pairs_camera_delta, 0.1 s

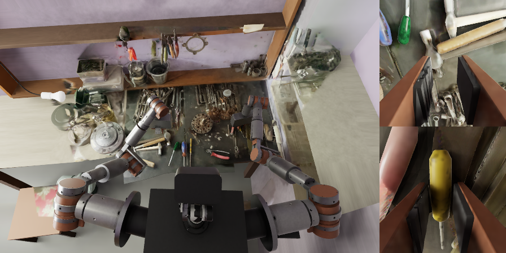R 325 2 1480, 0 50 87, 97 -22 13, 19. L -170 24 1321, 1 51 86, -100 -3 3, 21. Camera 1300, 0 -51 -86

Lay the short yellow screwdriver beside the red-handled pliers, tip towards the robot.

R: position x=+0 y=+0 z=-1 grip=-19 | L: position x=+0 y=+0 z=+0 rotation rx=+0.0 ry=+0.1 rz=+0.1 grip=-1
